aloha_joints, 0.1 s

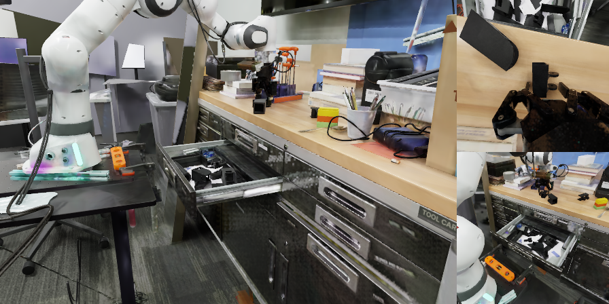R joints 12 44 2 -73 -2 118 2, 725 182 13, -1 1 -100, -21 98 1, 72. Camera 135 -1100 257, 30 90 -31, 95 -32 0
[0.217, 0.772, 0.037, -1.272, -0.029, 2.065, 0.038, 0.86]

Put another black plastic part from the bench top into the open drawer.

[0.221, 0.757, 0.033, -1.293, -0.036, 2.072, 0.043, 0.37]
